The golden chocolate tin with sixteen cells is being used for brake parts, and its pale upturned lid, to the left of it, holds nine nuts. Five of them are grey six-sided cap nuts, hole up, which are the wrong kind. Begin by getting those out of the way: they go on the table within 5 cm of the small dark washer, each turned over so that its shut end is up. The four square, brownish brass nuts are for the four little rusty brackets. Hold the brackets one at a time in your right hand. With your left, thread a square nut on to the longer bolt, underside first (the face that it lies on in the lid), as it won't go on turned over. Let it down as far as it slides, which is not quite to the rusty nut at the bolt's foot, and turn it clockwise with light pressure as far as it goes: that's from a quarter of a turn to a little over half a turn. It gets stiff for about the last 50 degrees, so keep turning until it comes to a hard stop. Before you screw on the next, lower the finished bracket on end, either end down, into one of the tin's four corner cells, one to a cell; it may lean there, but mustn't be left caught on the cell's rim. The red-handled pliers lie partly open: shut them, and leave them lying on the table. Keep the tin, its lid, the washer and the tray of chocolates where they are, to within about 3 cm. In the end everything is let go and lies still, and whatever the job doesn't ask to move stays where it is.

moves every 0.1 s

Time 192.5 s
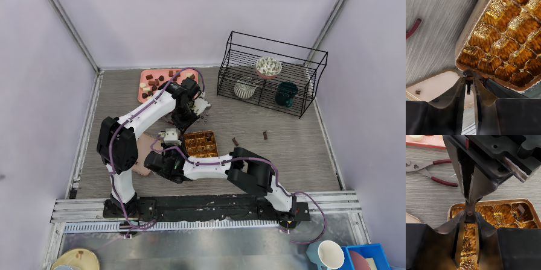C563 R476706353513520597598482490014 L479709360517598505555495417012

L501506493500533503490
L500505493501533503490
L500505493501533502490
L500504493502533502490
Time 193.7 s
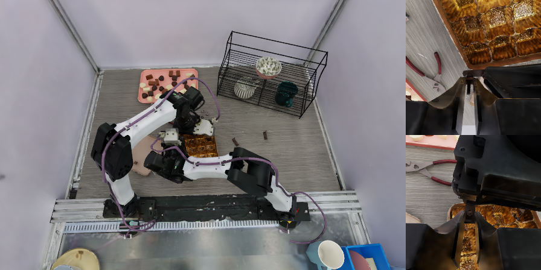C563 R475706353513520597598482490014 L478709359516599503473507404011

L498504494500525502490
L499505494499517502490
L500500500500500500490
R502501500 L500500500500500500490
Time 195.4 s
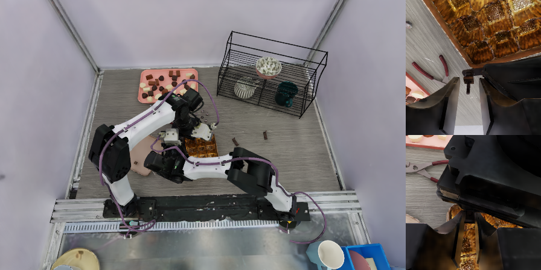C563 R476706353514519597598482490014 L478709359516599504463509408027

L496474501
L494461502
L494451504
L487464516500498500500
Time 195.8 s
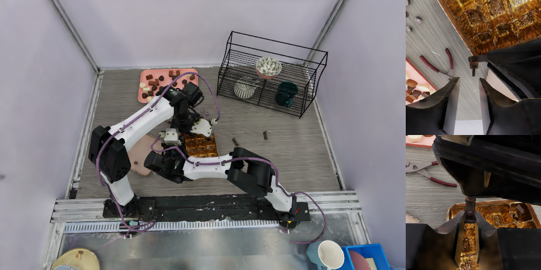C563 R476706353514519597598482490014 L478700360517599505462511408027

L480480525498497501500
L477494529497496501500
R505498496493495498490 L475507524495492502500
R511494492486491495490 L476514515494490502500
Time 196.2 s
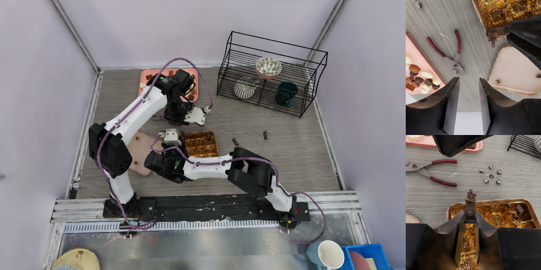C563 R476706353513521597598480491014 L471696368515599506468511406027

R516491489480488494490 L474516501494484501500
R517490487477486493490 L473518491495479501500
R519497487475485492490 L470522482494474501500
R520507484473484489490 L470516481497471500500
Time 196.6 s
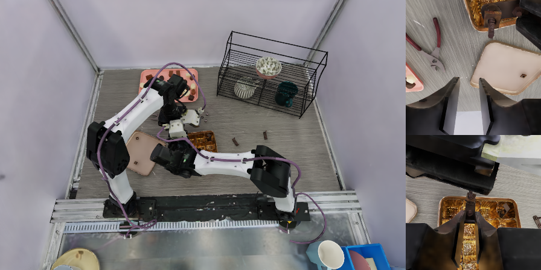C563 R482698350503538593597477506014 L463703363511599500482502402027

R520513482472483488490 L471510486500469500500
R519514481472483488490 L470510488501468500500
R519512480472483488490 L470513488501468501500
R518510480472483489490 L469516486500468501500
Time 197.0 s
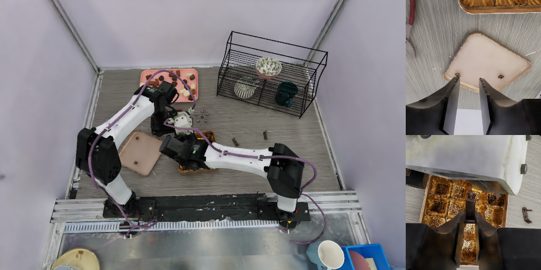C563 R489698347497559581593471525014 L454707357510600501509500400027

R517509479472483490490 L470515486500468502500
R515505479472483491490 L470514487500468502500
R512501479472483493490 L470514487500468502500
R511497480472483494490 L470516486500468502500
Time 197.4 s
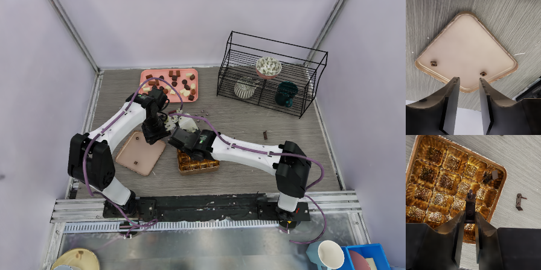C563 R495700343495577563585470543014 L445712351507600501536498407027

R512497479472483495490 L469516485500468502500
R513498478472483495490 L470516485500468502500
R514500477472482494490 L470515486500468502500
R514500476472482494490 L470516486500469502500
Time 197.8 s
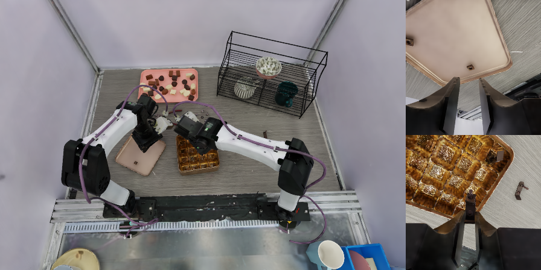C563 R501699340494590543576477560014 L436717344505600500560497420027

R513501476472482494490 L470516486499469502500
R513505477472483494490 L471516486499471502500
R508508480477487495490 L480512492500478502500
R507515482478489494490 L484513494501482502500
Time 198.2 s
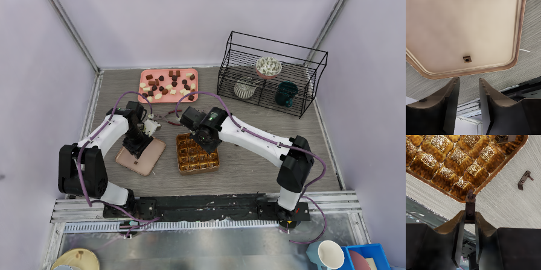C563 R506698337495597524567486573014 L429721339504600499578496438027

R505518483479490494490 L487513496501485502500
R503517486480491495490 L487514496501486502500
R500518489483493496490 L489513499501489502500
R497517491486495496490 L493512502501492502500
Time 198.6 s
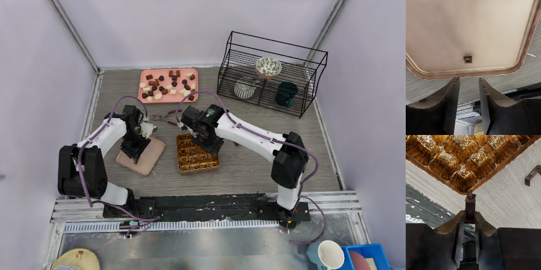C563 R509701335500599511561491579014 L426725337503600499583497445027

R495517492488497497490 L495510503501494501500
R494516493489498497490 L496511502501494501500
R495516494490499498490 L495512501500495501500
R495515495490499498490 L495512500499495501500
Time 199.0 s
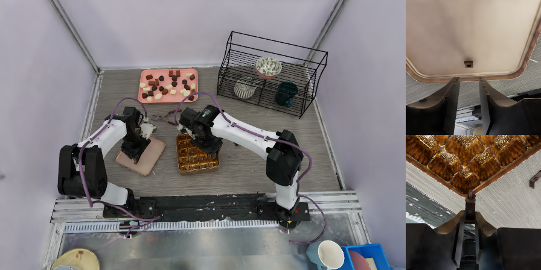C563 R509704334503600507559493580014 L426727337503600500584498446027

R495515495491499498490 L495511501499495501500
R495513495491500498490 L496509501499495501500
R495510494492500499490 L496508500498496501500
R494507494493500500490 L496507500498496501500
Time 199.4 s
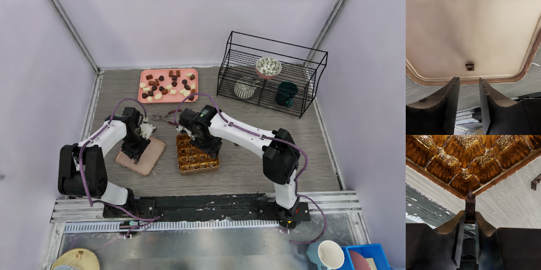C563 R509706334505600505558493581014 L426728338503600501585498447027

R495506495493500500490 L496506499498496501500
R495506495494500500490 L496506499498496501500
R495506495494500500490 L497505499498497501500
R496507495494500500490 L498503499
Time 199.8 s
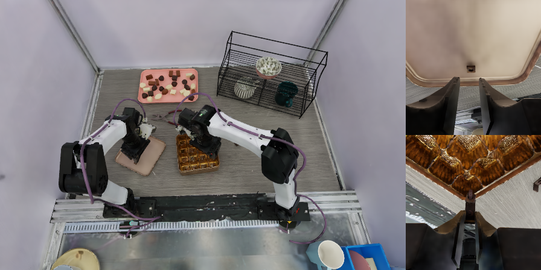C563 R508707334505600502558495581014 L425729338503600500586497449027

R498505496495500500490
R499502497
hold
hold
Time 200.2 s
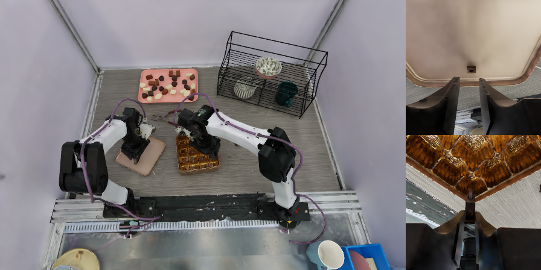C563 R508708333505600498558499581014 L425730338502600499586498450027

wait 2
R502499499 L500504499500499500500
R504499498 L501509499501498500500
R503504498500499499490 L501512498
R503509499499499497490 L501512500
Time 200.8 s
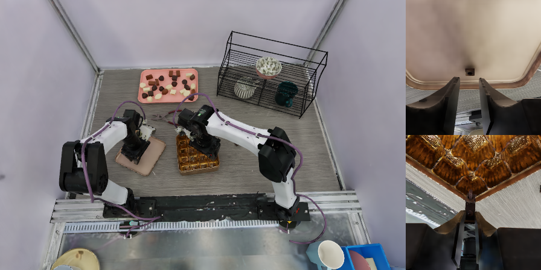C563 R508708333504600498558499581014 L425732336502600499587498451027

R503514499498499496490 L501510502
R503519499497500495490 L501508504
R504520498497500494490 L501506503
R506517496497500495490 L501503503
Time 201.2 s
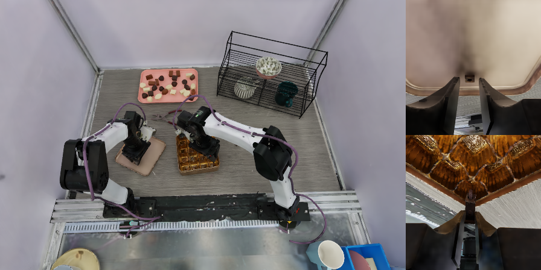C563 R508712333508600496558499582014 L425734337502600500587498451027

R505516497497500495490 L501502502
R504517498497500495490
R504520498497500494490
R503520499496500494490
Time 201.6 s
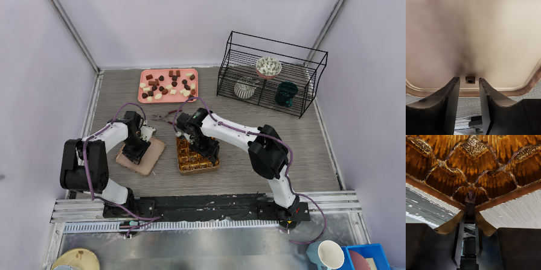C563 R508716333512599493558499582014 L425734337502600500587498451027

R502516500497500495490
R500513501498500496490
R499511501498500496490
R500510501498500496490
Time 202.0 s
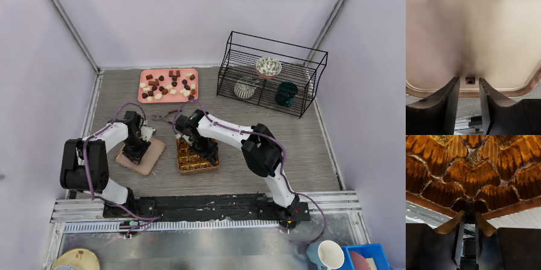C563 R508720333515598490558499582014 L425735337502600500587498451027

R501508500498500496490
R503506499498500497490
R503503498
R503501498
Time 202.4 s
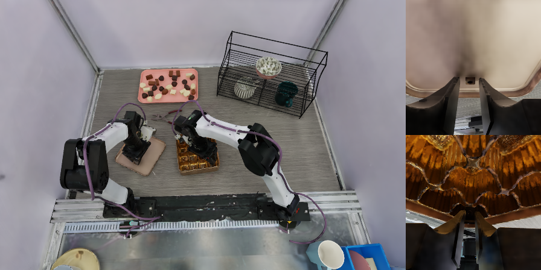C563 R507721333517598489558499582014 L425735337502600500587498451027

R503501498
R503501498
R503501498
R503501499
R503501499
R502501499
hold
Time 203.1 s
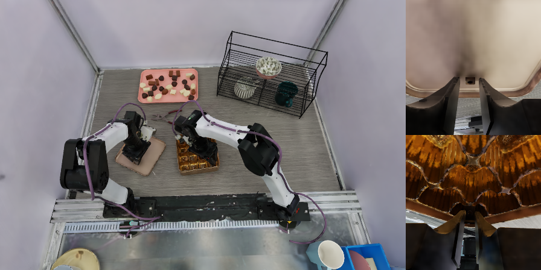C563 R508721333517598489558499582014 L425735337502600500587498451027

hold
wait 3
R501500500500500499514 L500499500500499500472
R501500500500500499512 L500500500500499500472
R501500500500500499511 L500500500500500500483
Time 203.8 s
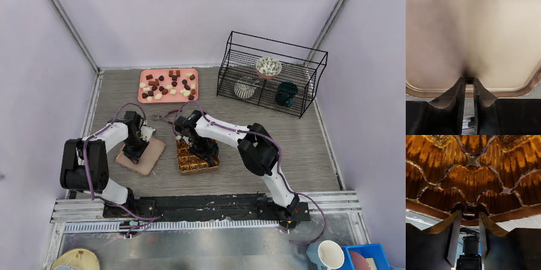C563 R508721333518598488558499582025 L425735337502600500588498452011

L500500500500500500489
L500500500500500500489
L500500500500500500489
hold
R498501501
R498495501
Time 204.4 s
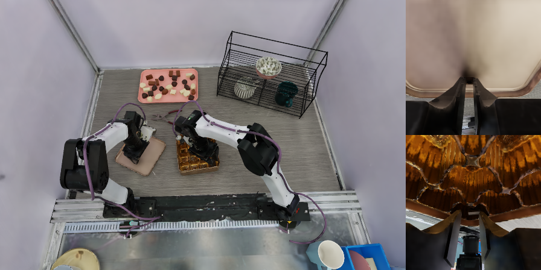C563 R508721333519597488558499582025 L425735337502600500588498452011

R498489501
R498483501 L500487507507500500490
R499479500 L501474514515500499490
R500477499 L505471517514499499490
